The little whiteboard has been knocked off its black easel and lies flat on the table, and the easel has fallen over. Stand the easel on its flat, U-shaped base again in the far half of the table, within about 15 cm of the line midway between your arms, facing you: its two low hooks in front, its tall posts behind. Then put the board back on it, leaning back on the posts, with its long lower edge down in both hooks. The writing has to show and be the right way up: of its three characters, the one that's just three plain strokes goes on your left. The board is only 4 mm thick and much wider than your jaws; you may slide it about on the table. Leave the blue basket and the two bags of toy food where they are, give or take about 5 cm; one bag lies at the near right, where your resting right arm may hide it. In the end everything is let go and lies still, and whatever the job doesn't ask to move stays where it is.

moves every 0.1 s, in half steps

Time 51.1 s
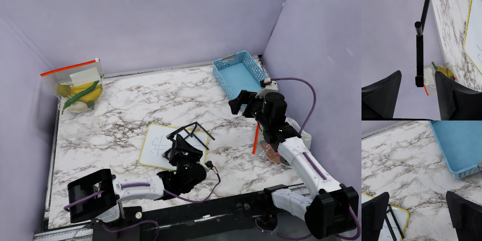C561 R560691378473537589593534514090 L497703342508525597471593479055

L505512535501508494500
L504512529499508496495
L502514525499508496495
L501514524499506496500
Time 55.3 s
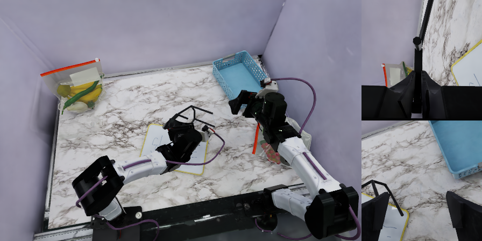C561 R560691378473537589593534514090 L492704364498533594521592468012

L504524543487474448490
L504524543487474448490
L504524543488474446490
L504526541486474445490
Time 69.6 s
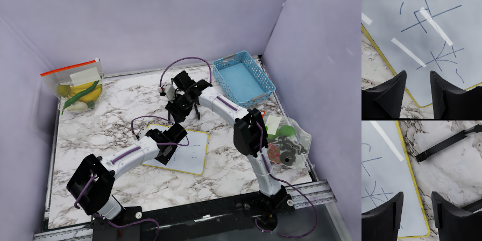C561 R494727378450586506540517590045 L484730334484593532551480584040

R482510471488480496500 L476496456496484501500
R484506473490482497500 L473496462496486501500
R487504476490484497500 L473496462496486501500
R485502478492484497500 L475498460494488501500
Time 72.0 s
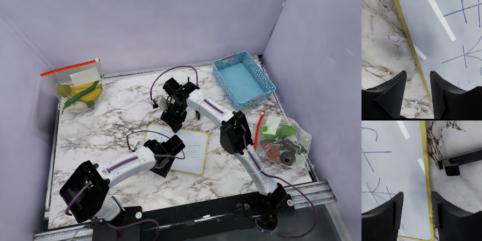C561 R491737370461591488527524593045 L484735322488597523542484589040

R511520506505502495500 L527524510502500488500
R511518506505502495500 L521518511503500492500
R506508511507502497500 L516516512503500494500
R502502514508502497500 L514514512505500495500
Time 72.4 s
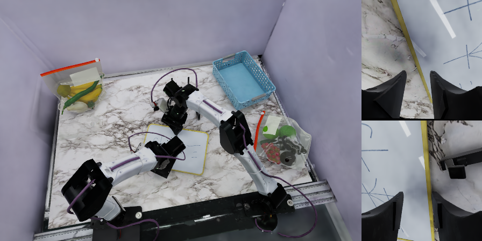C561 R492740369462591486527525593045 L485738322491597523542483589040

R504504515508502497500 L514516512505500495500
R504508513508502497500 L511518510
R504510513508502497500 L512514512
R506512511507502497500 L512512512
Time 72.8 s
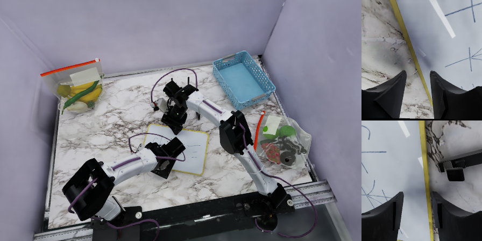C561 R492741370462591487527525593045 L485740322491597523542483589040

R506508511507502497500 L512512512
R506508511507502497500 L511512510
R506508511507502497500 L511510510
R506508511507502497500 L511506510
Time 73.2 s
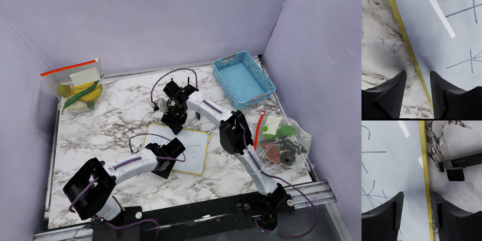C561 R492741370462591487527525593045 L485741322491597523542483589040

R506508511507502497500 L513504510
R506506511507502497500 L511504510
R506508511507502497500 L511504510
R506506511507502497500 L509502509
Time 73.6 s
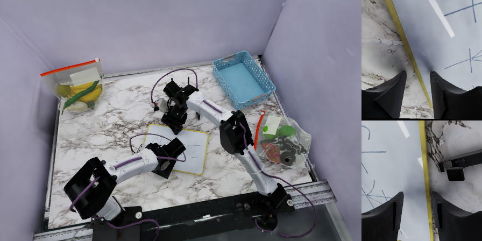C561 R492741370461591487527524593045 L486741322492597523542482589040

R506508511507502497500 L507502507
R504508511505502497500 L503502505
R503502505502502498500 L502500500
R500496500500500500500 L498498498
R501496494502500498500 L503498510
R502498486505502497500 L508498525
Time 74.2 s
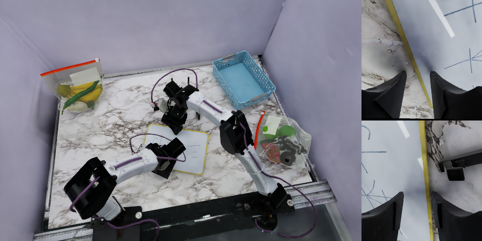C561 R492741370461591487526524593045 L486741322492597523542482589040

R501498482 L510496530
R501500478501502494500 L514496530505498497500
R504510472493502491500 L508498527507498497500
R509518467487502490500 L502502527508498499500
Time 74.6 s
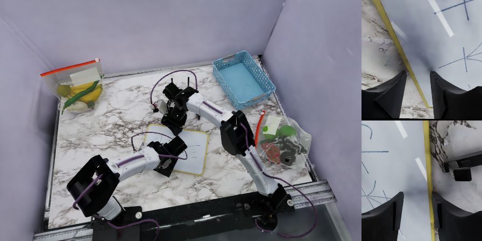C561 R492741369462592489526522594045 L488741324493597524542481589040

R517532456482502487500 L497506524506496501500
R522546447478502483500 L491512521505496505500
R522550432471502480500 L493508531510494503500
R523552423467502479500 L496506540514494502500
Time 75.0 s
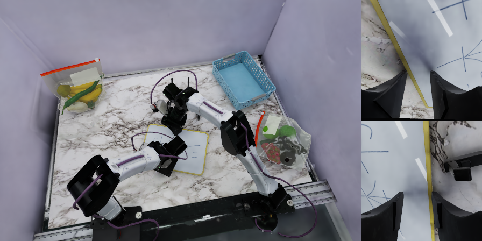C561 R492741369461592489526522594045 L488741325493597524542481589040

R523554414465500479500 L499504546516492500500
R523552408461500478500 L500502553518492499500
R522550404459500478500 L502498553520492499500
R523550398457500478500 L505496559523490497500
R521548394455500477500 L507494564525490496500
R520548390455500477500 L510492568527490496500
R521548386453500477500 L512488572529488494500
R521546384451500477500 L513488575529488494500
R521546384451500477500 L513488575529488494500
R521546384451500477500 L513488575529488494500
R521546384451500477500 L513488575529488494500
R521546384451500477500 L511488574529488494500
R521546384451500477500 L511488574529488494500
R521546384451500477500 L513488575529488494500
R521546384451500477500 L513488575529488494500
R521546384451500477500 L511488574529488494500
R511526397456500483500 L521476580532488488500
R501506409461500490500 L530462585537488483500
R499494409461498492500 L530452585537488483500
R499482411461498492500 L532442586537488483500
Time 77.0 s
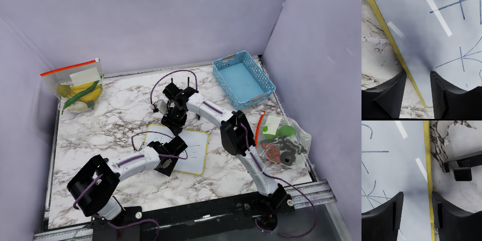C561 R492741369462592489526522594045 L488741325493597525542480589040

R502482405463502493500 L531440581537490483500
R503482399462504495500 L529440575537494483500
R510482388464510495500 L527440565537502481500
R516482377464516497500 L527438552539510481500
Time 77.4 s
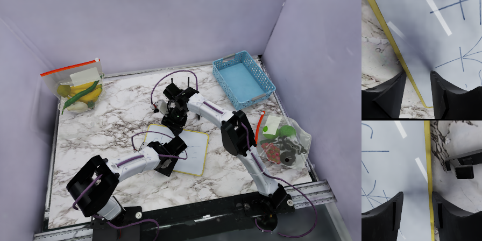C561 R493741367461592489527522594046 L487741324493597525544480588041

R522482366464526497500 L524438544539522479500
R522482366468532497500 L528438541540530477500
R517480371471540502500 L530440547540538477500
R513478383475544504500 L537438554540546474500
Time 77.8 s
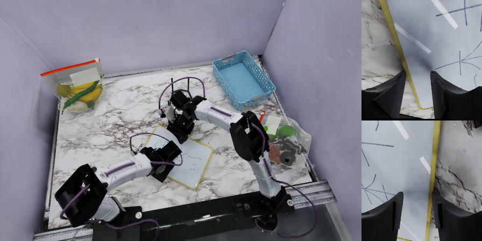C561 R500741357461592492540525588046 L483740318497597525558482579041

R511476398479548507500 L543438569541550472500
R506474416482550512500 L546438584541552470500
R504470434486552514500 L553438597541556470500
R502466446489552517500 L557438605543560470500
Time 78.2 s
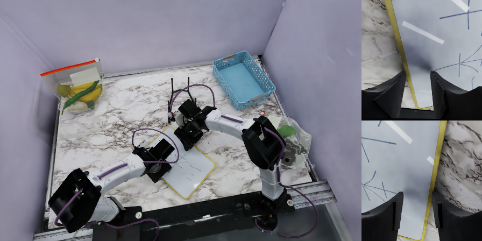C561 R508741349462592500560525576046 L480740317504597522576482563041

R498464455491552519500 L565440609541562470500
R497460465495552521500 L569442609541564470500
R494458473499552524500 L575444610537566469500
R493456481502552525500 L579442609535566469500
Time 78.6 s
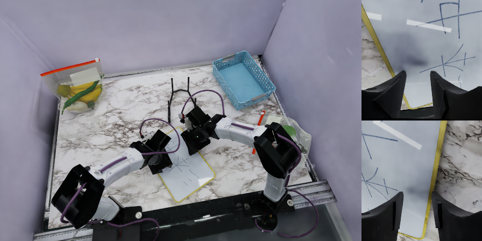C561 R513739343460591508575528560045 L484738326518595526588472539040

R497456490505556523500 L560460586527568480500
R510462503507560519500 L535482554515568492500
R515466508508564515500 L527490538508568497500
R517468511510564514500 L525488538507568497500
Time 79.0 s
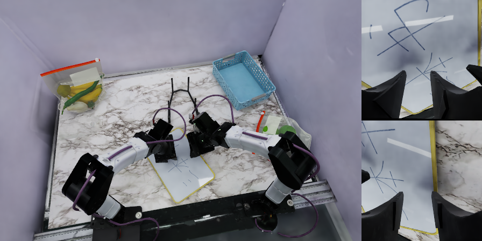C561 R515736338457589517585533541045 L489737333529593523594468511040

R511470510510566512500 L525486536506566499500
R509470507510566512500 L520490529502566500500
R505472507508568511500 L517492523500564500500
R505474505508570511500 L513494520498564500500
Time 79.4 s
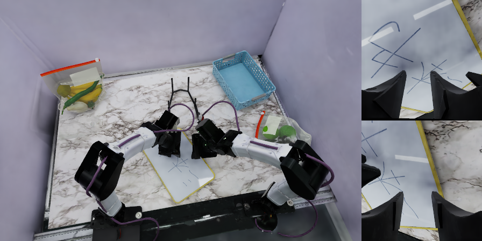C561 R517734335460587529592535520045 L493738338533593513594469483040

R501476504506572511500 L510494518496564499500
R498480502506574511500 L508492515496562499500
R494482501504574511500 L508492513496562497500
R496488497503576508500 L506490511494562497500
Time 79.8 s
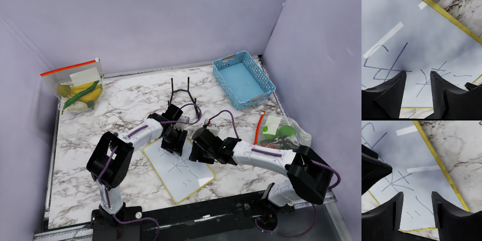C561 R514732332466586539592538495045 L496739341534594502586470459040

R502492500501576506500 L506490513494560497500
R503494505501576504500 L508490517492560499500
R502494512502576502500 L507490519492560499500
R497494520502574500500 L509488522490560497500
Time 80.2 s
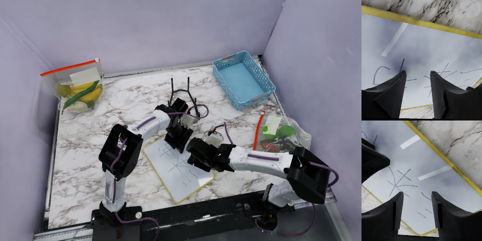C561 R513733328477587544587539469045 L498740345532594491573470438040

R494496525504570499500 L510488516490556497500
R499498524505566497500 L509488509490554497500
R503498521507558495500 L506488503490546497500
R507496519507550495500 L504488499490542497500
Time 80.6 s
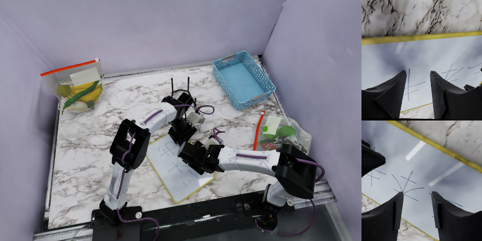C561 R511734328489588546577537448045 L499740349528594482558468425040

R509496520509540495500 L505492495490532497500
R511498520509532495500 L505494491492526497500
R516504514507522493500 L503500496497518495500
R519510509505516491500 L502506502501512496500
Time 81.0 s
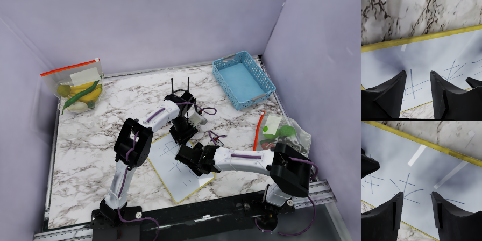C561 R511736327495589546571535439045 L499740350526594478550468420040

R531516494500508484500 L495508523508508499500
R545524480493504477500 L487510545518508501500
R555526470488500472500 L483510560524506501500
R564530463485500467500 L479510572530506504500
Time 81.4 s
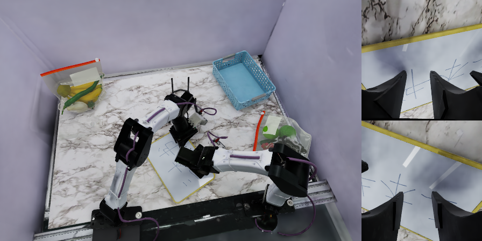C561 R514737325500590543573529438045 L499740350525594479549469419039

R560524460488500474500 L477508577528506504500
R554516461493502479500 L474506583526504502500
R545496470496504485500 L475492573520504501500
R535474483499506490500 L480478556512502500500
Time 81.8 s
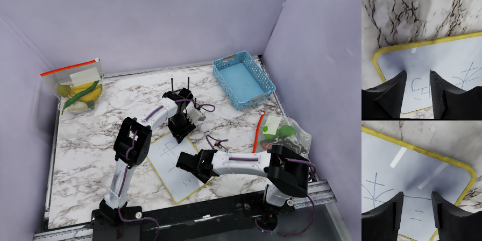C561 R518740319506592538577520439045 L497740358523597487548477415039

R529452492501506492500 L487458536508504499500
R522434499503506494500 L491440521504504499500
R514442504505506497500 L489448508
R509456505506506499500 L488464502
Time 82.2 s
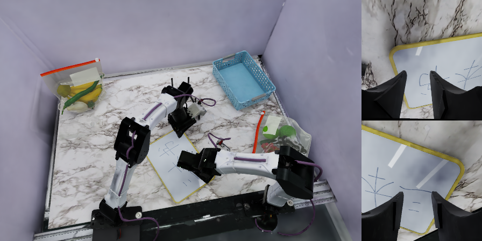C561 R520734318507593537577519439045 L497735362524597491547480414039

R514476504505506497500 L484480498
R514482504505506497500 L486484500
R511482506505506497500 L488484502
R509482507506506499500 L489484504
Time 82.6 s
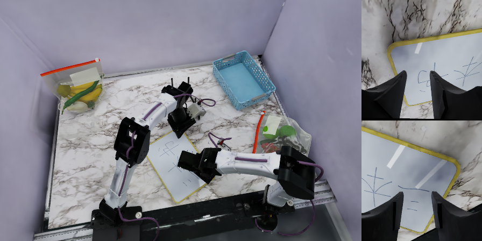C561 R521733317509593536577517438045 L496734361523597489547479414039

R507482509506506499500 L491486507
R503484508506504501500 L495488507
R501490510506502501500 L497492504
R501496508 L500496500
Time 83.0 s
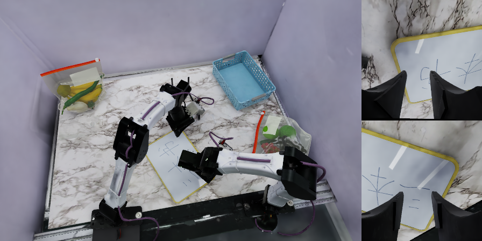C561 R521731318509592537575519437045 L495733362523597490547480414039

R501500506 L502496498
R501502504 L502496498
L502498498
L502496500
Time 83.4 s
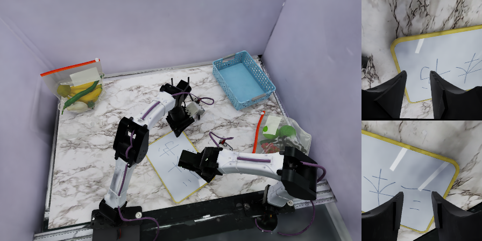C561 R522731318509592539575519437045 L495733362523597489547480414039

L502498500
L502498500
L502498500
L502498500
L502498500
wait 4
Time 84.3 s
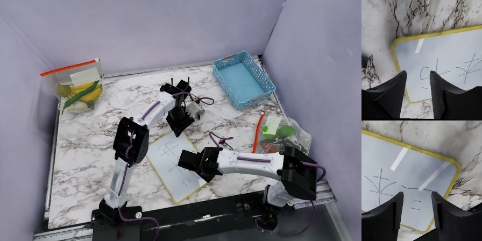C561 R521731318509592539575520437045 L495733362523597489547480414039

hold
hold
R501502510496484497495 L494498487502484498500
R501502522494470497495 L483496475504468499500
R499502532492456499493 L477496466507454497500
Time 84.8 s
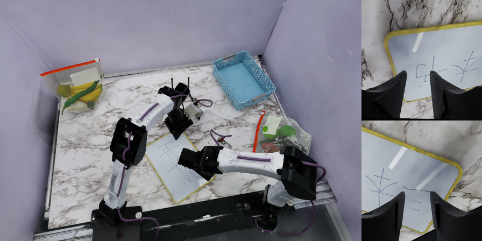C561 R521731321507592539579519442040 L493733358523597489552479417039

R497500536490448501500 L477492476510446497500
R493500533488442502495 L478496487515442496500
R487500531486438502500 L475502492514438498500
R485500530486438502495 L473508490512438500494
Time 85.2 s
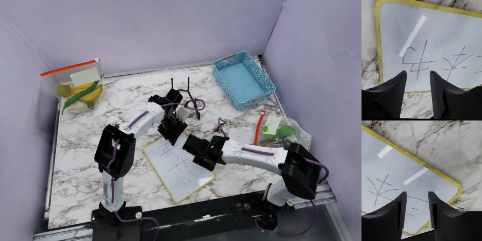C561 R523731327500594535590515460035 L488731350525597498570480432039

R484498530485436504500 L473506492512436500494
R477498531487436504494 L473506492514438500493
R470496536487436506500 L471506490514436502500
R464496539487436506500 L471506490514436502500
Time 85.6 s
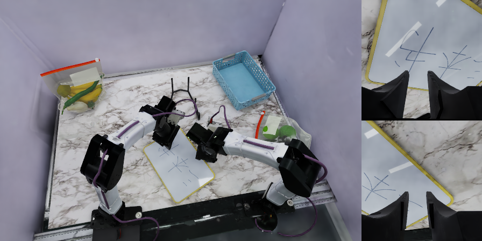C561 R523731332493596528598512483029 L484731345524597508586482452032

R462498539487436506500 L473506490512436502500
R462496539487436508500 L473508488512436502500
R462498539487436508500 L474508486512436502500
R464496539487436508500 L474508484512436502500
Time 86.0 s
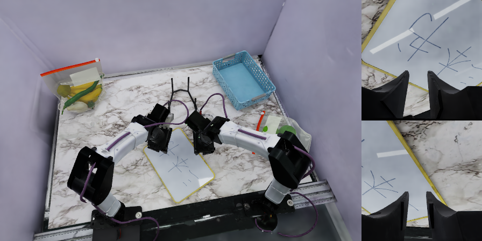C561 R519731339485597521599513509029 L479730339521596518596484477032

R466498538487436506500 L478506483512436502500
R469498534485436506500 L480506483512436502500
R471500532485436504500 L483508481512438502500
R475500531485438504500 L481510477510438501500
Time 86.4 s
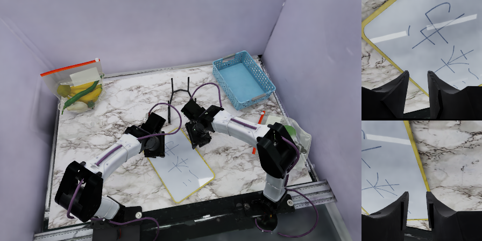C561 R515731347481597512593514534029 L476730333515595527599483504032

R477500531483438504500 L479510477510438503500
R484500516485454504500 L477510476510436503500
R489502504487470506500 L477510476510436503500
R496502489489482504500 L475510476509438505500
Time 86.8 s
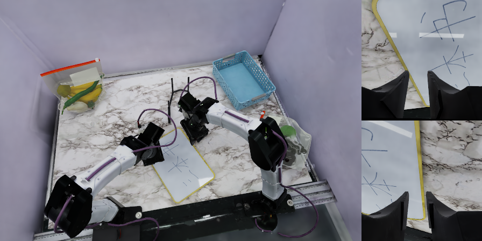C561 R514731350480598505585515551029 L474729328509594534594481528032

R493500491489490506500 L473512478507444507500
R491500495491494507500 L473514480505450509500
R490500497493496507500 L473516488503462510500
R490500501495496505500 L473516490501468510500
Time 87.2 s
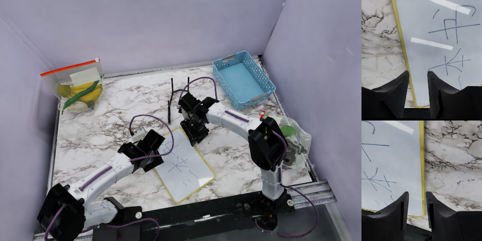C561 R514731349478598501583518553029 L473728325503593537586479546032

R492502501 L475516490501470510500
R493502503 L474516486501472510500
L474516482501472510500
L474516482502472512500
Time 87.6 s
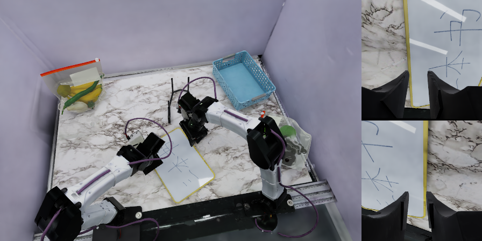C561 R513731349477597500582519554029 L472728323500593538581478555032

L475516488502478512500
L479516495500484512500
L478516501500488512500
L480516501500492514500
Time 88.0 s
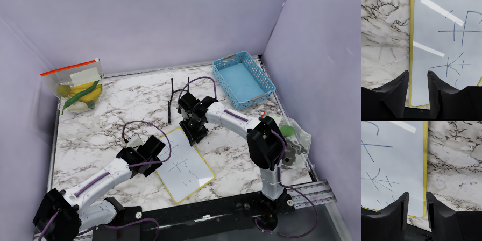C561 R513731349477597500582520554029 L471728321498592538577477559032

L480516501500494514500
L480516501500494514500
L484514502498496512500
L488512500499498510500
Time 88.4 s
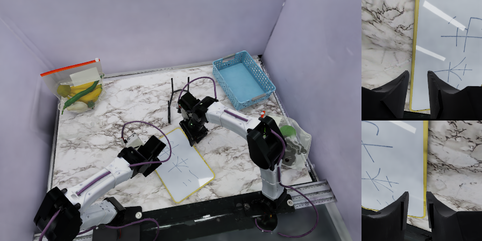C561 R513731349477597500582520554029 L470729322494592538577480561032

L494506499
hold
hold
hold
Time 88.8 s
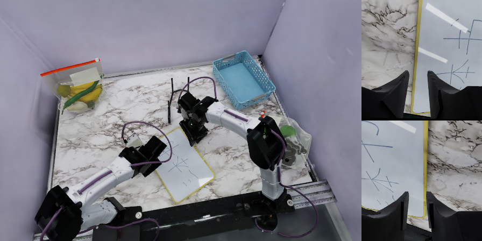C561 R513731349477597500582520554029 L469730322492592539577482561032

hold
R510524489489498492500 L510514489495502495500
R517544480480494487500 L517524480489502490500
R519548479478494485500 L519524479489502490500
R517544478481494489500 L528526476486504486500
R511524481488496496500 L535522479488504482500
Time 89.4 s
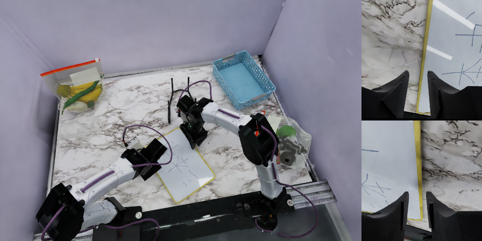C561 R515738348484598493582518554029 L469734318492594533578486561032

R502510488494496501500 L535522481489504480500
R502512488494498501500 L532520488492504483500
R504516486494498501500 L529518498498502486500
R504516486494498499500 L526512504500502488500
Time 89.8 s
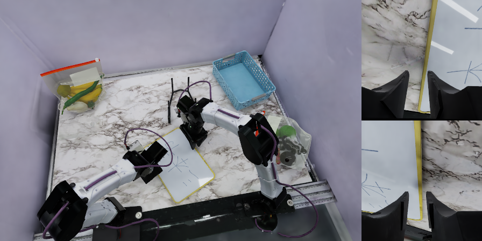C561 R514738348483598492582518554029 L470738315495596529578486561032

R504520486494498499500 L523510505502502488500
R506524487494498499500 L523508507502502488500
R506526487494498499500 L521510505501500490500
R506526485494498499500 L520510505499500490500
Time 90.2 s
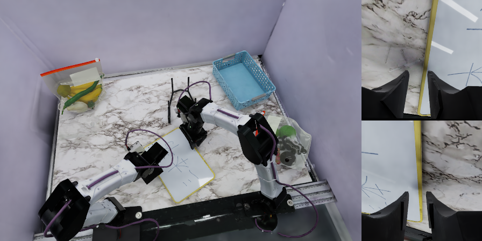C561 R514739349483598493582518554029 L471740315495596529578485561032

R507526483494498499500 L520510505501502490500
R509526483494498499500 L518508505501502490500
R509524483494498499500 L517506507501502490500
R506520485492498499500 L519506507501502490500
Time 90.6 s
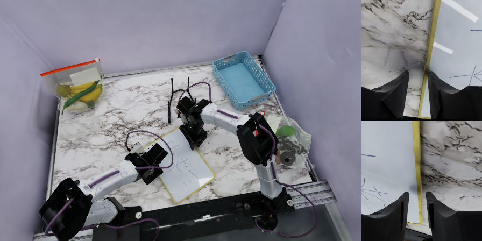C561 R514741348483598493582518554029 L471742315496596529578485561032

R506518485492498499500 L519504507501502492500
R506516485492498499500 L519504507501500492500
R506512485494498499500 L519502507501500490500
R506510487 L517504507501502492500
